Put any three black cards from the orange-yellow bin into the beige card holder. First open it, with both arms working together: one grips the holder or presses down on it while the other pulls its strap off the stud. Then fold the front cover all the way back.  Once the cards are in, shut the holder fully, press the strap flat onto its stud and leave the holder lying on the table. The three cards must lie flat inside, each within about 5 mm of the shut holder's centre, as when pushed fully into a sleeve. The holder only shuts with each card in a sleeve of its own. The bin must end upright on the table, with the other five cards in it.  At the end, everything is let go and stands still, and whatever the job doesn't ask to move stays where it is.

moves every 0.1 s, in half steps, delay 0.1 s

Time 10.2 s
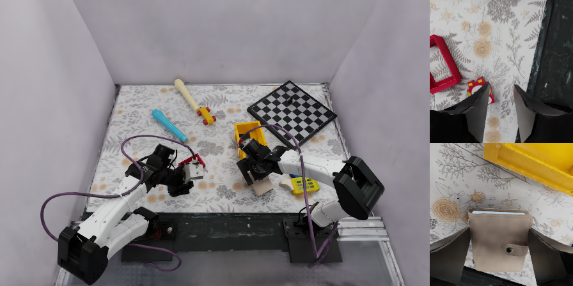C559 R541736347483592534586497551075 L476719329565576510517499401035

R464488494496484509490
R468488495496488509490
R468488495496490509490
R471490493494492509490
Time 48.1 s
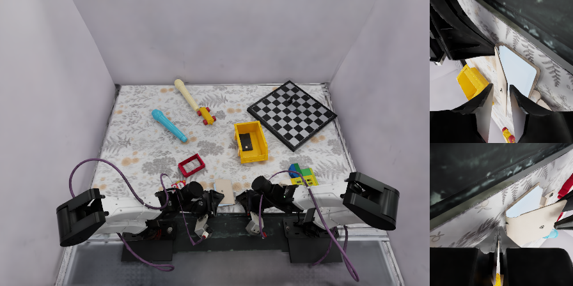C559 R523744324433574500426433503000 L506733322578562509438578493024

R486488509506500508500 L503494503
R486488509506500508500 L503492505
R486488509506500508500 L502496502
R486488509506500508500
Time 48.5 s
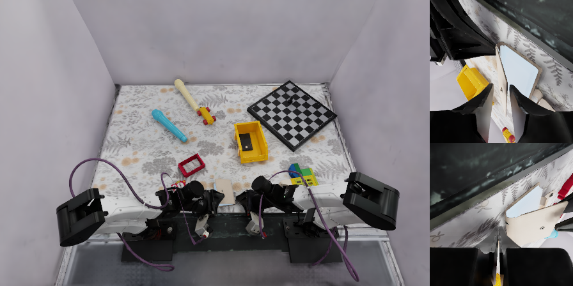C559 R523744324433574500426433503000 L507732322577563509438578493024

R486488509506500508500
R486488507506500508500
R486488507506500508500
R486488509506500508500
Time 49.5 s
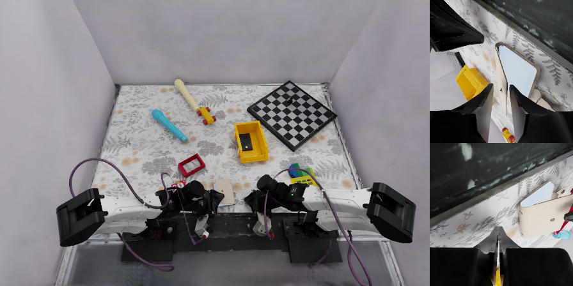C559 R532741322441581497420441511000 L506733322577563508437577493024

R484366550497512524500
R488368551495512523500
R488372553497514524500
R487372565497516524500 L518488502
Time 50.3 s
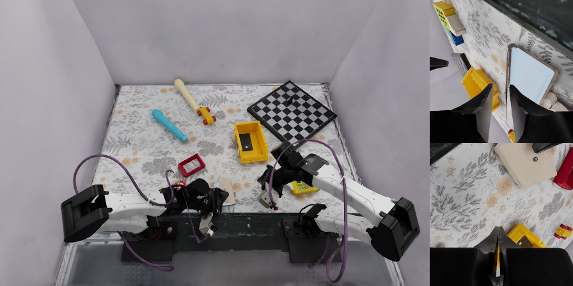C559 R543720333443582494426452548000 L511729322577563508437578495025

R470420604497520522500 L560482506498496502518
R468422624499526522500 L566482509496494501513
R466432630497528522500 L565490511496494499517
R468438632497530520500 L567492511497494497509
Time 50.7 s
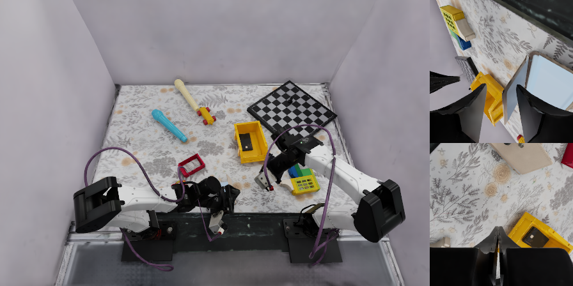C559 R544718342444582488433464565000 L521726323576564508436577496044

R467440636497530520500 L566504509498494498506
R468442638498532518500 L564512508499494496500
R468448638498532518514 L555522509499494494500
R468456638496534516506 L547528509499494494500
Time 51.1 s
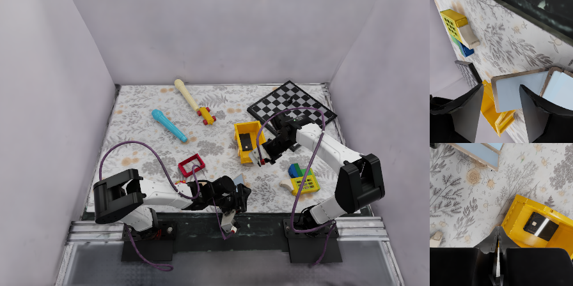C559 R544717356443581485447478582000 L530729324575566507434575495051

R467466636496534516511 L535528508500494492500
R464472638497534514500 L530526505500496492500
R462478631499534514515 L521520505498496489500
R462478623503530513510 L514518503498496489500
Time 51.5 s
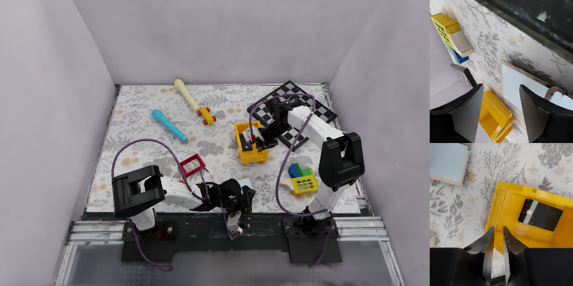C559 R543719369443580482463494593013 L535735325574566508434575495051

R462476610507526514507 L508514502498496491500
R466466593515516516500 L502510498497496493500
R467464589519514517509 L497510497497496497500
R470464585521512517509 L493512496
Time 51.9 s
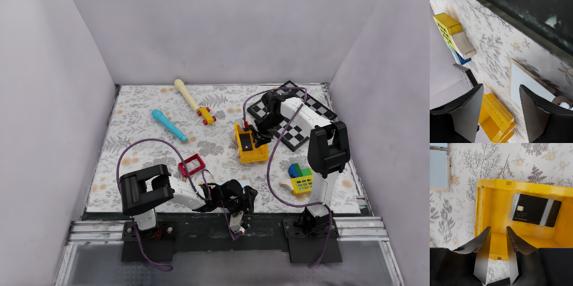C559 R542722377444580480475507597022 L537736326577564509437577495051

R467466589523510518507 L491512496
R470468587523508518500 L489514495
R470468585525508518500 L489514495
R471466584527506518500 L489514495
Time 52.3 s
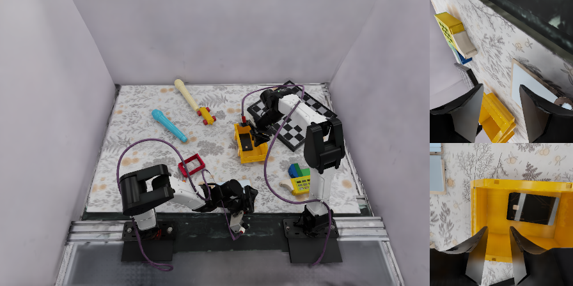C559 R541723380443580479481513597030 L537736326577563509437578495051

R469466583527506518500 L491512496
R469466583527506516500 L496506499
R470464579529504517500 L496504499
R473462574531502517500 L496504499
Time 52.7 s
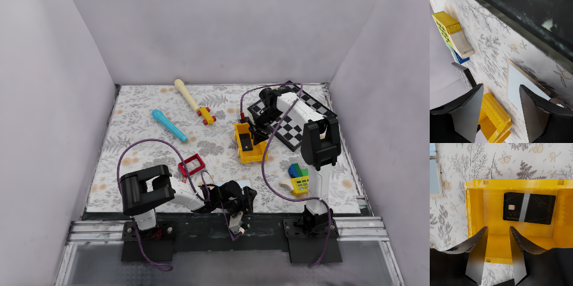C559 R541724382443579478486517598030 L536737325577563509437578493051

R474460570533500518500 L496504499
R474460570535498518500 L496504499
R474462570537498519500 L498504500
R473462572537498519500 L498504500
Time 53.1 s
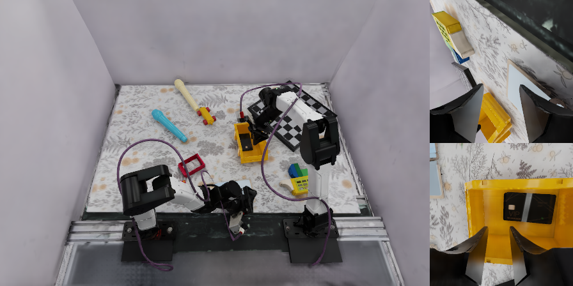C559 R541723383443579478487518598030 L536737325577563509438578493051

R474466568535498518500 L498504500
R478470559531496515500 L498504500
R481480545526496512500 L498504500
R487486532521496509500 L498504500
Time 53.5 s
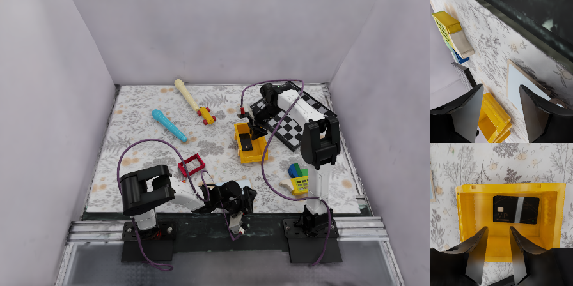C559 R539721387439578484487511599030 L536737325577563509438578493051

R491490523515498506500 L498504500
R494492515510498502500 L498504500
R499494506506500501500 L498504500
R500494500 L498504500
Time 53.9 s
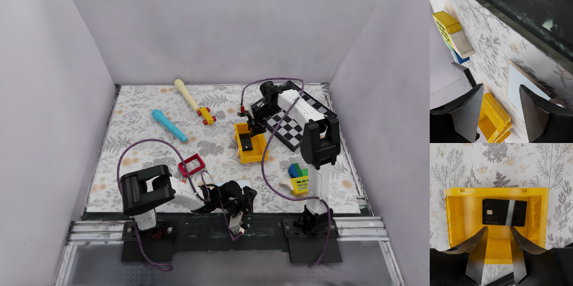C559 R537720391437577488486504599030 L536737325577563509438578493051

R502494498 L498504500
R503496495 L498504500
R504500493 L498504500
R504504493 L498504500
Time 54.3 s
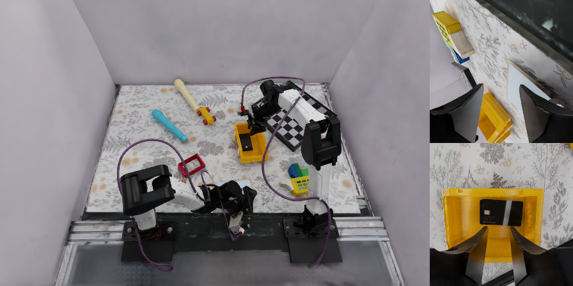C559 R537719392436576490486501599030 L536737325577563509438578493051

R503506495 L498504500
R503508495 L498504500
R503506495
R503506495
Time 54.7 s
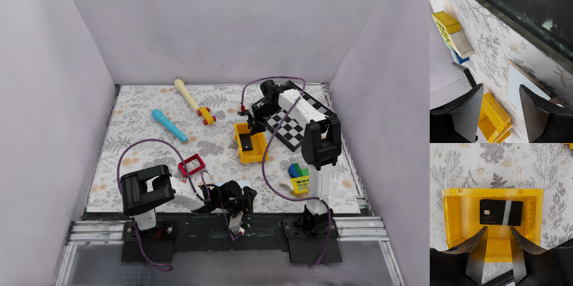C559 R537719391436576490486501599030 L536737325577563509437578493051

R503506495
R503504497
R501504496
hold
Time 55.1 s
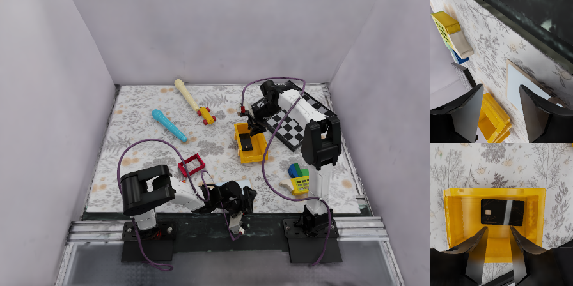C559 R537719391436576489486502599030 L536738325577563509437578493051

hold
R501518504502500482488 L499480504500498500500
R500536510506500466488 L501458506500496500500
R502554517507500450481 L502438509500492500500
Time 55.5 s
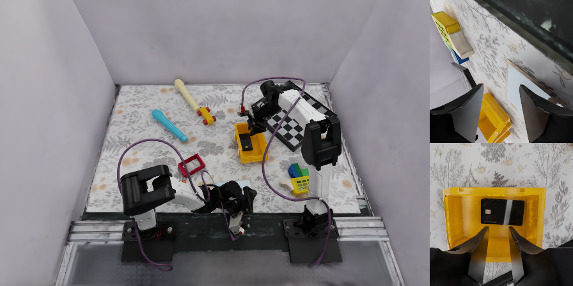C559 R538720391438578490486502599023 L536738325577564509437577493051

R499564522509500443489 L503416513500490498500
R500576525507500442486 L513418513502492490500
R509582523506504446494 L520426511503494486500
R514578520506504454500 L488442506503496486495
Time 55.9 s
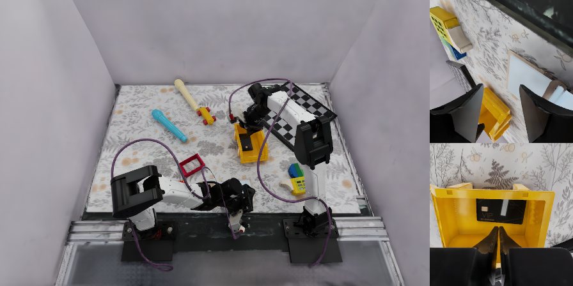C559 R536727392457590491484502599001 L534733326572568510433573490051

R514572520508506463500 L461446501503496486495
R508558520508504473500 L457438500504498482495
R504552517508504481500 L443446497504498482490
R503550513503502486500 L438456500504498484490
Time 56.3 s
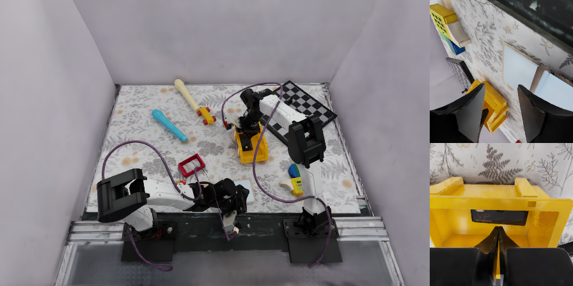C559 R538733393470595493485503599000 L527730324572568511433573490045

R502548509502502490500 L433468499503500486493
R498542508502500492500 L431474495503502486484
R498540508502502492500 L432480491503504486485
R498536508502500492500 L437488490503506488489
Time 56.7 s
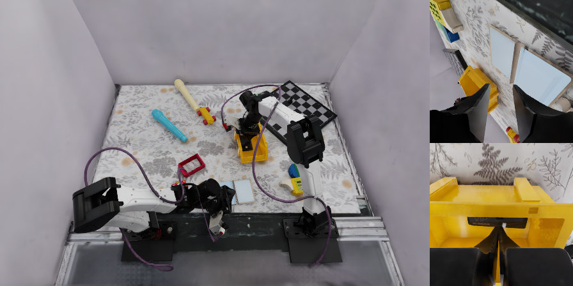C559 R538736393472596494486502599000 L514729324573567513434574488028

R498536508502500492500 L435494489503506488486
R499538504500500492500 L435498489503506488486
R499540504500500492500 L439500488502508490490
R499540504500500492500 L463512490501508494500
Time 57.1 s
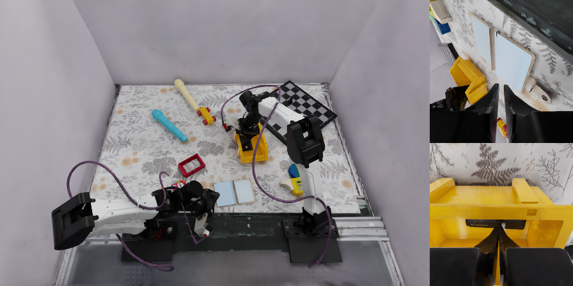C559 R538737393472596494486502599000 L501731323574566514435575488008

R499542504500500492500 L488524491500510498500
R499538504500500492500 L506538491500510502500
R499536504500500492500 L515534497500508498500
R499532504500500492500 L530510505507506489500
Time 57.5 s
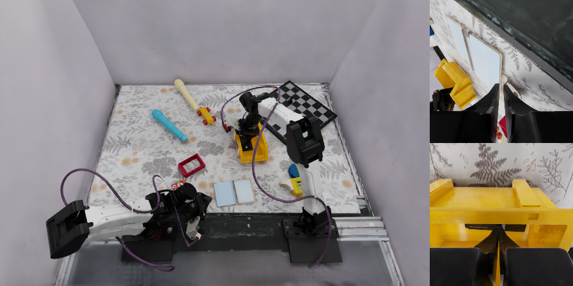C559 R538738394472596494486502599000 L495740321568572511429569486007

R500532502500500492500 L540480511511506480500
R500532502500500492500 L537478510509504479493
R500528502499500494500 L529484509508502483493
R500520500 L527488506508502483500
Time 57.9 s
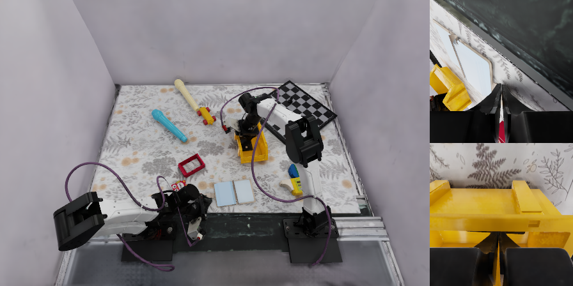C559 R538740394473596495486501599000 L496743321568573511429569487001

R500520500 L525492506506502485500
R500518500 L519492506505502487500
R500518500 L513496505502500490500
R500518500 L508498502502500492500
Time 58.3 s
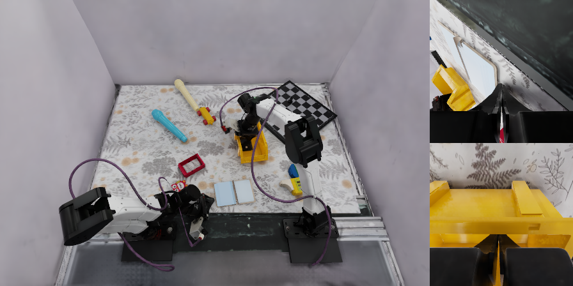C559 R538740394474597495486501599000 L499743322570570511431571489000

R500518500 L506502499502500492500
R500518500 L502504498501500494500
R500518500 L500504498
R500518500 L498504498
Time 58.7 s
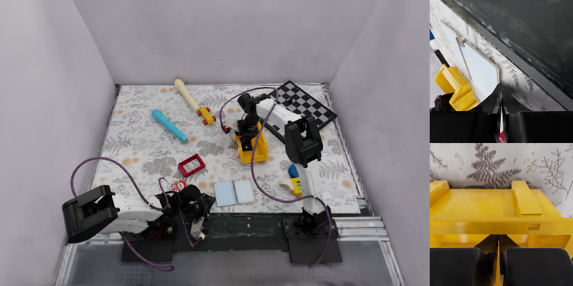C559 R538740394474597495486501599000 L500743323572568512432573490000

R500518500 L497504497
R500518500 L497504497
R500518500 L497504497
R500518500 L497504497
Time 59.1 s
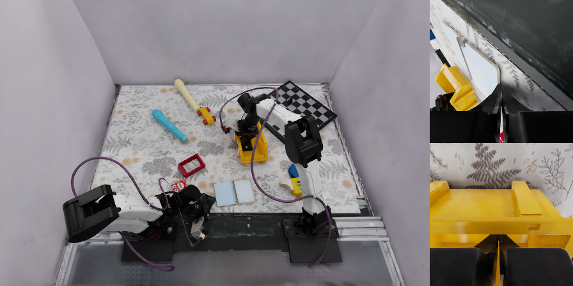C559 R538740394474597495486501599000 L500743323573568512433574491000

R500518500 L497504497
R500518500 L497504497
R500518500 L497504497
R500518500 L497504497
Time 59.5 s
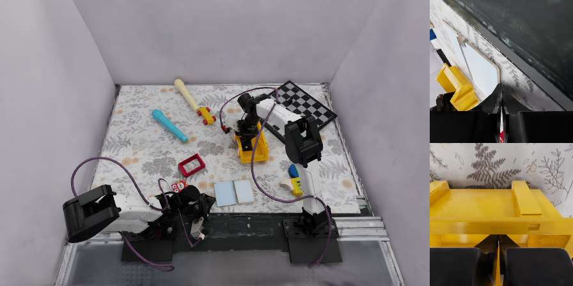C559 R538740394475597495486501599000 L500743323573567513433574491000

R500518500 L497504497
R500518500 L497504497
R500518500 L497504497
R499516494 L497504497
R500514490 L497504497
R502512484 L497506497
R503510478 L497506497
R504508474 L498504498
R505506468494500499500
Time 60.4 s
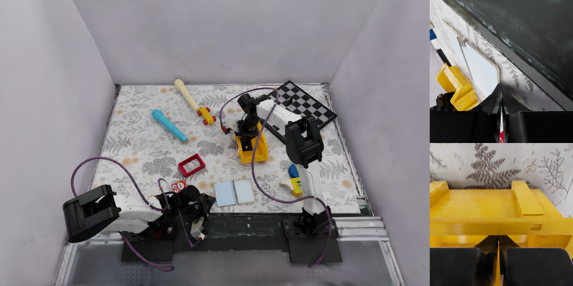C559 R538740394474597497486499599000 L500743323573567513434574491000

R506504464492500498500
R505502458490500498500
R505502462490500498500
R505502462488500499500
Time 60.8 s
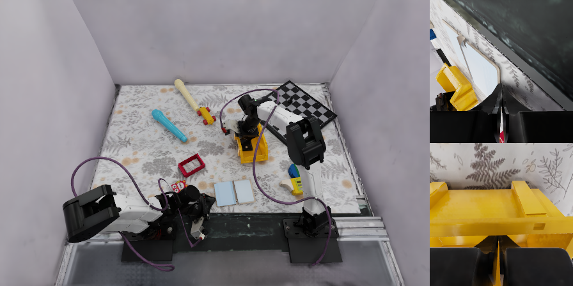C559 R538740394474597500486496599000 L500743323573567513434574491000

R504502464488500499500
R504502464486500499500
R504502464486500499500
R504502464486500499500
R504502464486500499500
R504502464486500499500
R504502464486500499500
R504502464486500499500
R504502464486500499500
R504502464486500499500
R504502464486500499500
R504490466490500500500
R503480468491500502500
R503468470495500503500
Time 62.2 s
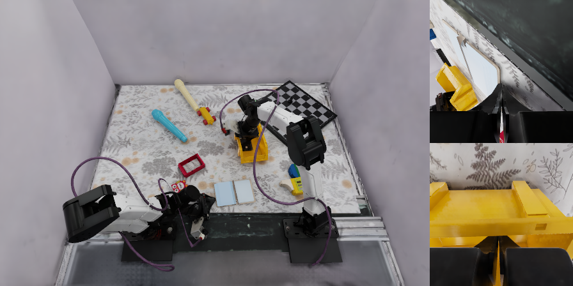C559 R538740393474597501486495599000 L500743323573567513434574490000

R500458473497500505500
R500460475
R499460479
R498460481
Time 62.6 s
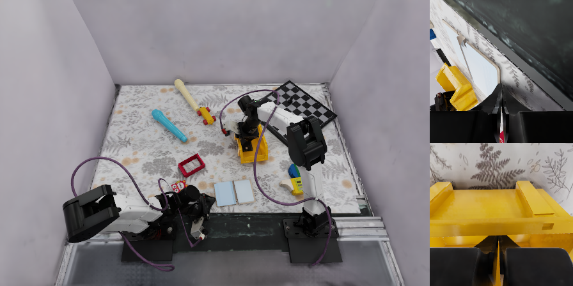C559 R538740392475597500486496599000 L500743323573567513434574490000

R500460482
R498460481
R497462485
R495468495503500505500
R494480501
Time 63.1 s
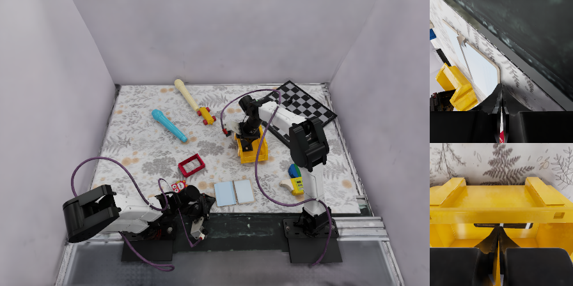C559 R539736389474597498486499599000 L500743323573567513434574490000

R497496503
R499504504
R499506504
R499506504
R501506504
R501506504
R501504504
R499504504
R499504504
R499504504
R502502502499500504523
R504498501496500507523
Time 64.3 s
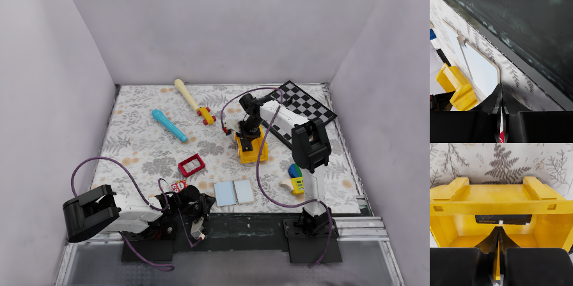C559 R538734389473596499486497599001 L500743323573567513434574490000

R507494497493500511540
R509490496493500513525
R512488492493498515540
R514484491493498515526
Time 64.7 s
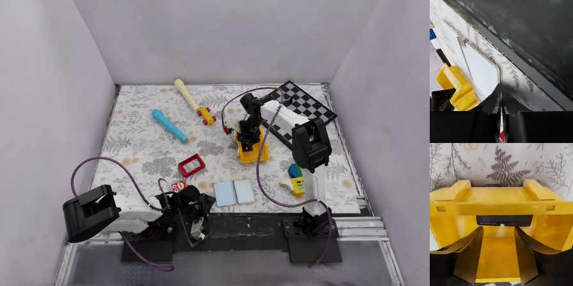C559 R538734389469595497487499599048 L500743323573567513434574490000

R513482487490496516540
R512478482490496516525
R510478484493496513517
R506480485496496509500
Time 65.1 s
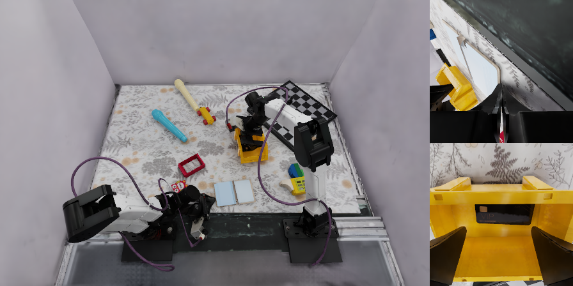C559 R539734389463593494488501599091 L500743323573567513434574490000

R503480488499496506500
R505482489499496504500
R505482489
R506482491
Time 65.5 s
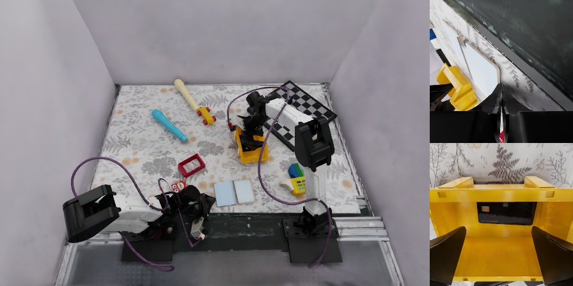C559 R539733389462592493487502599092 L500743323573567513434574490000

R504482493
R505486495
R504494499
hold
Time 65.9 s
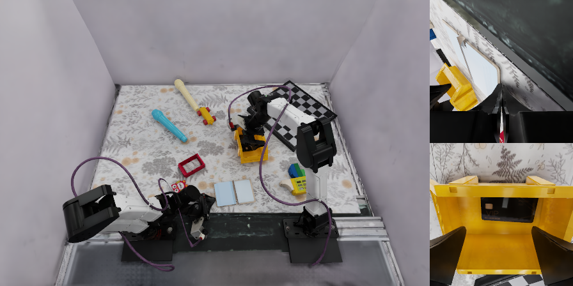C559 R539731388460592493486502599092 L500743323573567513434574490000

R500504500
R500504500
R500504500
R500504500
R500504500
R500504500
R500504500
R500504500
R500504500
R497506503500500498479
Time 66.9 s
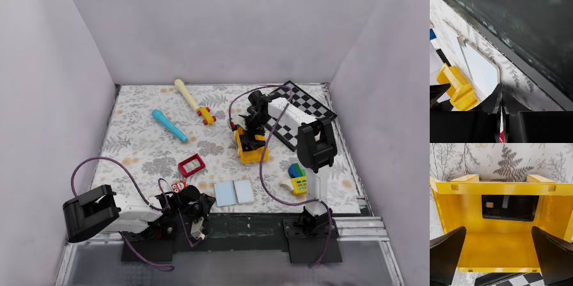C559 R540731387460591492486502599092 L500743323573567513434574490000

R496510509501500496479
R493512513501500494463
R494516519500500492477
R492518525500502490463
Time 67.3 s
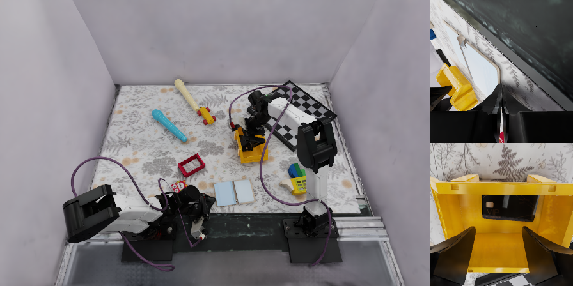C559 R540731388460592492486502599058 L500743323573567513434574490000

R491516529502502490477
R490514524503502488465
R491512523503500488479
R491522521504500481479
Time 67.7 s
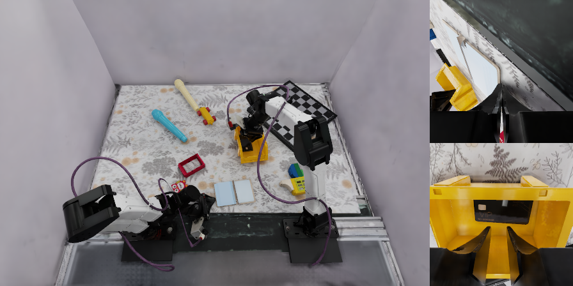C559 R539733390462592492486502599014 L500743323573567513434574490000

R494530517506502475493
R495530513504502472500
R497528512505502479500
R501522515505504487500
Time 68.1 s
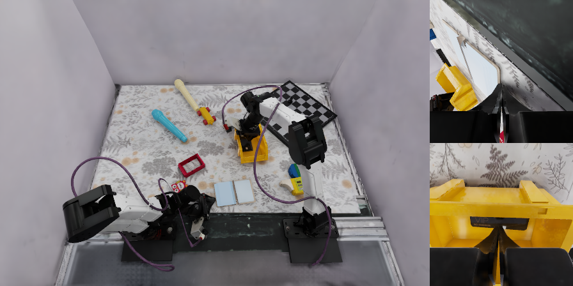C559 R537736391470595492484503599000 L500743323573567513434574490000

R505518515504504491500
R503520513504504493500
R504524511502504492500
R502526511501504494500
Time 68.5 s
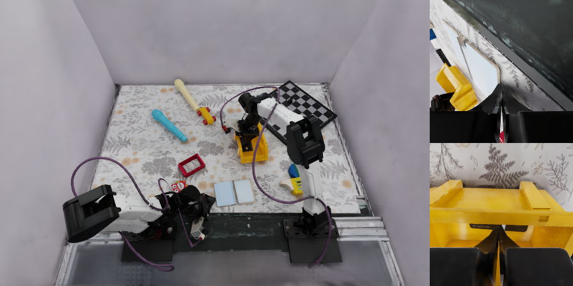C559 R537737391472596493484503599000 L500743323573567513434574490000

R502530509501504494500
R502526509501504494500
R502524509501504494500
R502520509501504494500
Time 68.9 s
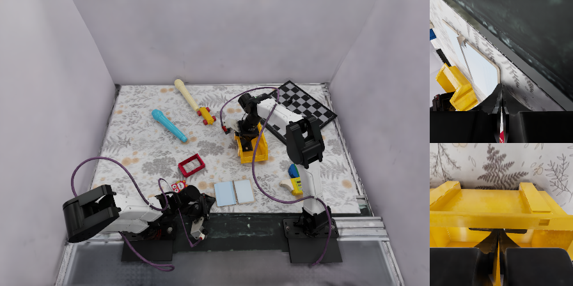C559 R537738391473596493485503599000 L500743323573567513434574490000

R502520509501504494500
R503520507501502494500
R503520507501502494500
R503518507501502494500
R501512504
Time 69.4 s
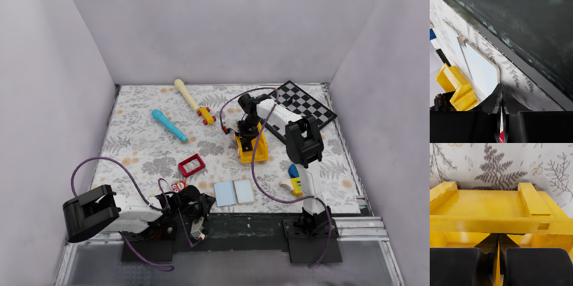C559 R538739392473596493486503599000 L500743323573567513434574490000

R501508504
R500508502
R500508502
R500508502
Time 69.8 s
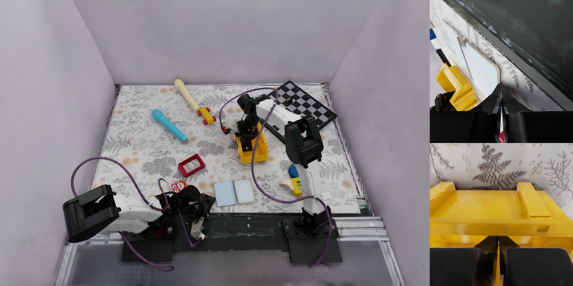C559 R538740392475597494486502599000 L500743323573567513434574490000

R500506502
R500506502
R500506502
R500506502
R500506502
R500506502
R500506502
R500506502
R501506496
R502504490
R504504484
R505504479
R505504479
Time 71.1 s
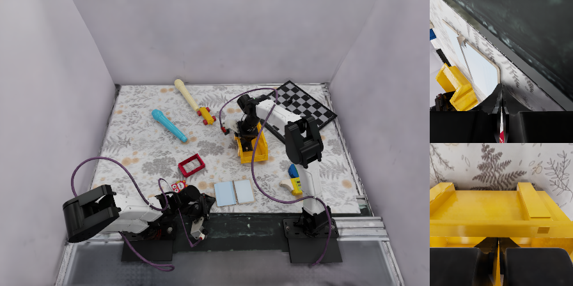C559 R538740392475597495486501599000 L500743323573567513434574490000

R504502472
R506502466
R506502466
R505502468492500498500
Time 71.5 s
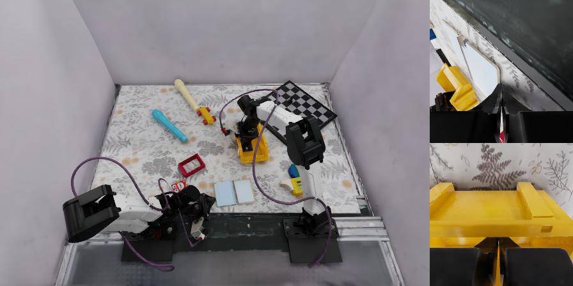C559 R538740392474597498486498599000 L500743323573567513434574490000

R505502468490500498500
R505502468490500498500
R505502468490500500500
R506502466490500500500
R506502466490500500500
R506502466490500500500
R505502468488500499500
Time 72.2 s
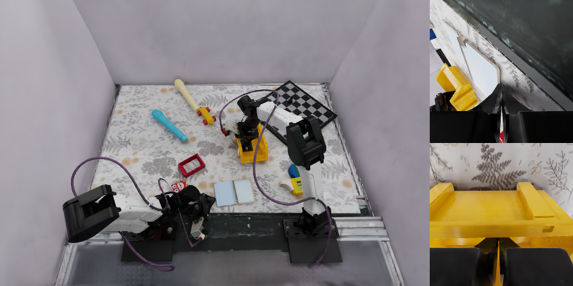C559 R538740392475597499486497599000 L500743323573567513434574490000

R505502468488500499500
R506502466488500499500
R505502468490500500500
R505502468490500500500
R505502468488500499500
R507502463488500499500
R507502461488500499500
R508502457488500499500
R509502453488500499500
R506502454488500499500
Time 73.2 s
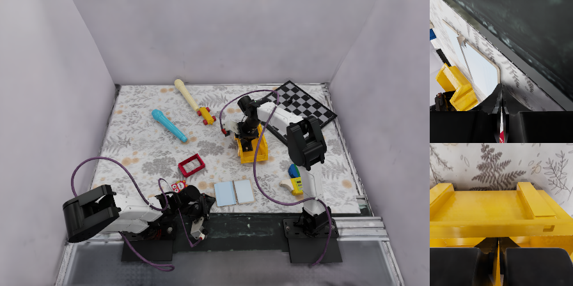C559 R538740392474597500486496599000 L500743323573567513434574490000

R506502456488500497500
R506502456486500497500
R506502456486500499500
R508502457486500499500
